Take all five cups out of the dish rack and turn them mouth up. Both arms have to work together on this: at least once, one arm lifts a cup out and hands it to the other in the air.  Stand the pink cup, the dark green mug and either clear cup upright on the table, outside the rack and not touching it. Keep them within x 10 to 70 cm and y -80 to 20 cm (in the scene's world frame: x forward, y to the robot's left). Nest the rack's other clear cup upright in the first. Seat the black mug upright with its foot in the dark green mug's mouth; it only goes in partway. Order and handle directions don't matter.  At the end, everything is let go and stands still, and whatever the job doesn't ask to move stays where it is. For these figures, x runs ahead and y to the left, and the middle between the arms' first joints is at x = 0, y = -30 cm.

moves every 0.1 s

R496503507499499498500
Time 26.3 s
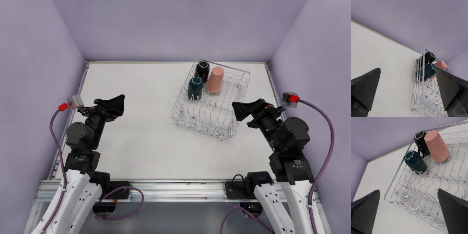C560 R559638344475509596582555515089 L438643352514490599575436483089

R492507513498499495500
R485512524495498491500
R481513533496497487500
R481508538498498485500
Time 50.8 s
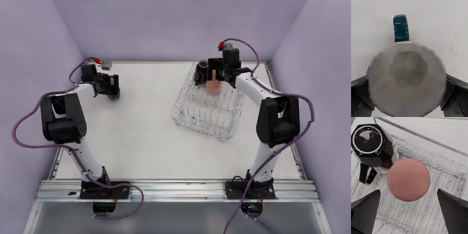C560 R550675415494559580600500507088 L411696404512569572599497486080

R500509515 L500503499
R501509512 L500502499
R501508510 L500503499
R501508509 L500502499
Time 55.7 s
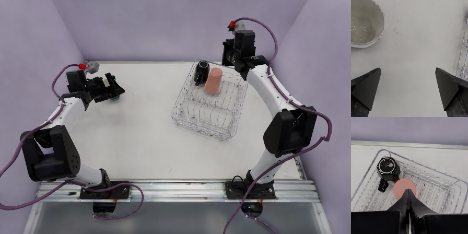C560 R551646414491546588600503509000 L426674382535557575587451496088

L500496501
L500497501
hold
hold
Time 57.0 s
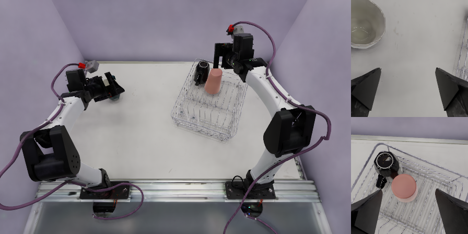C560 R551651413491549587600502509084 L426673383534557575587452497088

R495532492494501498506
R495534492493501498500
R493532493494501498500
R492533494494501498500
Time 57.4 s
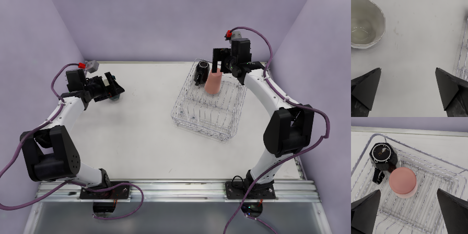C560 R551657411492553585600501509087 L426673383534557575587452497088

R491537493493501498500
R492543500493501499500
R493545507494501499500
R494537507496501499500
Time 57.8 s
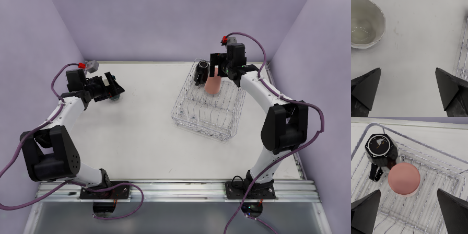C560 R550665412492556582600500509087 L426673383534557575587452497088

R495534509497501499500
R495529508
R495525510
R496525510
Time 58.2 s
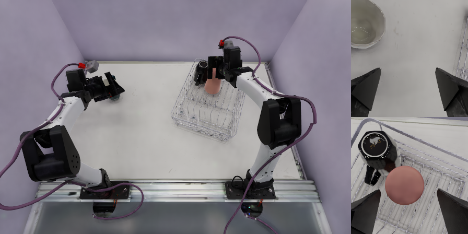C560 R549671415493557582600500509087 L426673383534557575587452497088

R497523508
R497516505
R497512504
R497511504
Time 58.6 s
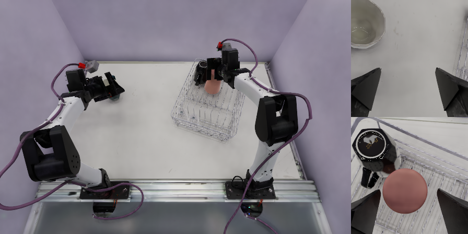C560 R549676417493558581600500509087 L426673383534557575587452497088

R497512505
R497515506
R497515505
R497511504
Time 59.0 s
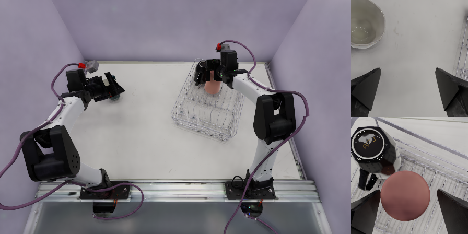C560 R549679418493558581600500509087 L426673383534557575587452497088

R497505503
R496502502
R496502502
R497502502
R497502502
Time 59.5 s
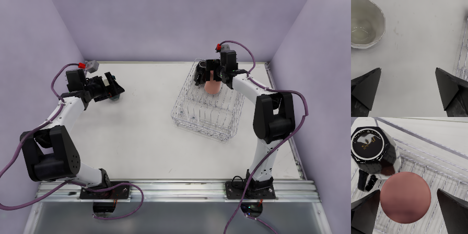C560 R549680418493558581600500509087 L426673383534557575587452497088

R498502502
R499501502
R499499501
R499497501
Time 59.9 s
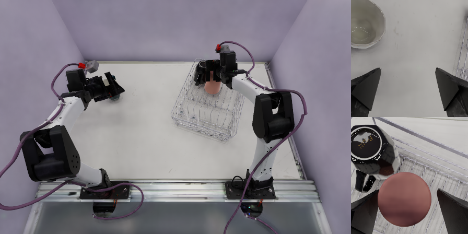C560 R549681419494559581600499508087 L426673383534557575587452497088

R498497501
R498498500
R498499500
R498500499
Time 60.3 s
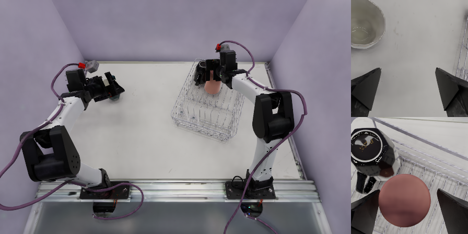C560 R549680419494558581600499508087 L426673383534556575587452496088

R499501499
hold
hold
hold
R500500499500500501460 L503498499500500498500
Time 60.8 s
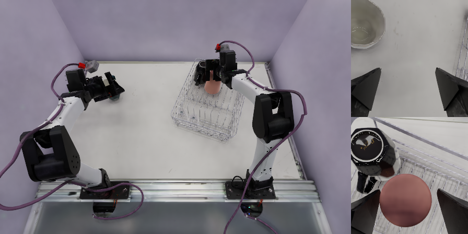C560 R549680419494558581600499508083 L426673383534556575587452496088

R500501499500500501460 L506496497500500496500
R500501499500500501460 L515490493500499489500
R500501499499500500460 L524485489500498483500
R500499498500500500460 L532480485500498477500
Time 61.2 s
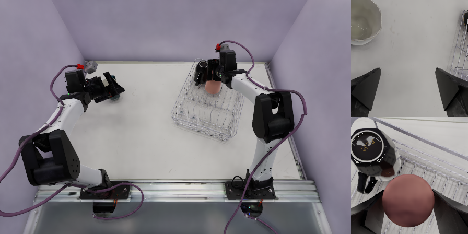C560 R548680419494558581600500508067 L428671380535554576584445500088

R500496497500500500460 L539475486501499474500
R501485493501500501490 L543472486502499471500
R502475489 L543471487502499470500
R503461485503500501490 L540473487501499471500
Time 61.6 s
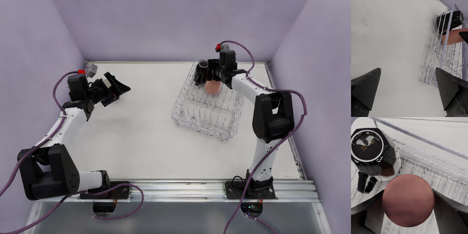C560 R549680419494558581600500508067 L438664375544544578569427502088

R504447482505500501490 L537473489501499473500
R504444483506500501490 L531476493501499477500
R504442483506500501490 L528478493501499479500
R504445483505500501490 L527479493501499480500
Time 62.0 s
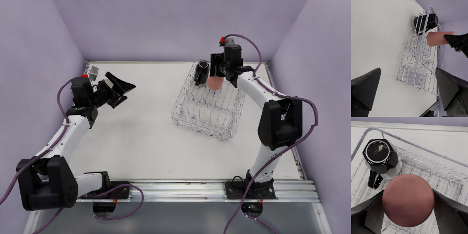C560 R549666415493554584600501508067 L447658372550534580553415503088

R504445483505500501490 L526480492501499480500
R502439484506500502490 L528479492502499479500
R501434483507500503490 L527477492502498478500
R500437484507500504490 L523479494502497480500
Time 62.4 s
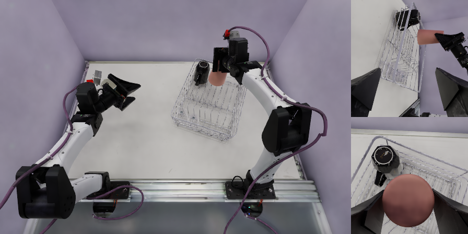C560 R550654412493551586600502507067 L455654368555524580536407503088

R492448481505500509490 L525476494502496478500
R485460479502499514490 L527473493502495476500
R475473477500498520490 L530472492501495475500
R469480476499498525490 L528471492501494474500
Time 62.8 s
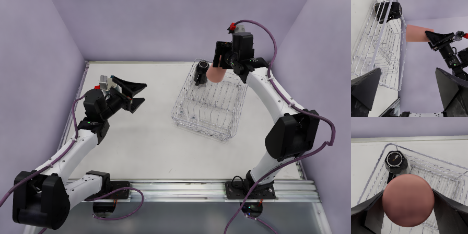C560 R547645408488548587599513506067 L465648364558513581517402504088

R465483475499498528490 L520474496502494478500
R463488474498497530490 L512479499502494482500
R462491476498497530490 L504486503501494488500
R462490479499498531490 L500491505501496493500
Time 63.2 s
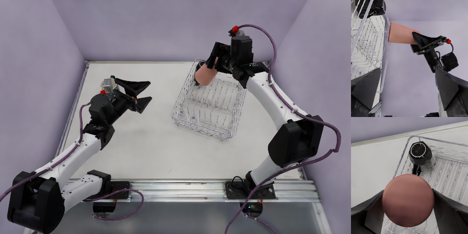C560 R538645402476547585592538505067 L469643363556504583502400504088

R462488479499498531490 L499494504501497496500
R462485479500498532490 L500496503502498497500
R462481480501498532490 L500497503
R462480480502498533490 L500498502
